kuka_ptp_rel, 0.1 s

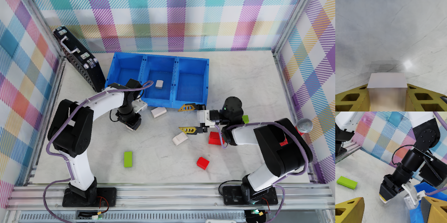R joints 20 90 26 66 -72 -29, 236 -49 192, -4 100 0, 86 3 50, 59. L joints -25 107 71 -53 1 9, 299 164 32, -1 -1 -100, -55 -83 1, 30. Camera -165 -12 950, 50 1 -87, -1 -100 -2

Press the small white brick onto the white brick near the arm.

R: PTP_REL {A1 -0.18, A2 0.01, A3 -0.10, A4 0.14, A5 -0.04, A6 0.08}
R: GRIP(59.1)
L: PTP_REL {A1 0.65, A2 -1.67, A3 -0.65, A4 0.41, A5 3.63, A6 0.20}
L: GRIP(0.0)
